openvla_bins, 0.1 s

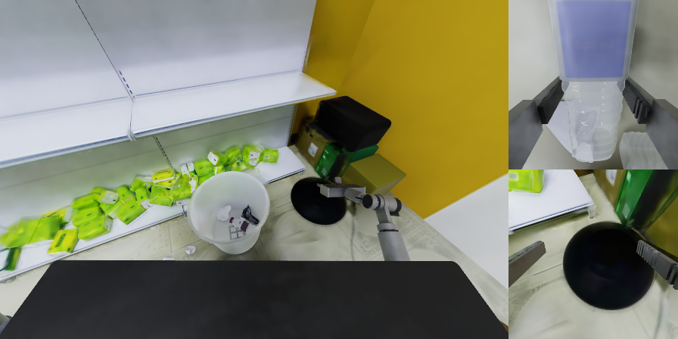R 390 80 858, -1 -9 100, 100 -2 1, 92. L -642 670 722, 0 66 75, 45 -67 59, 49. Base. Camera 1023, 0 -66 -75

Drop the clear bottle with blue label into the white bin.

128 128 128 128 128 128 255 123 118 121 126 142 143 22 128 128 128
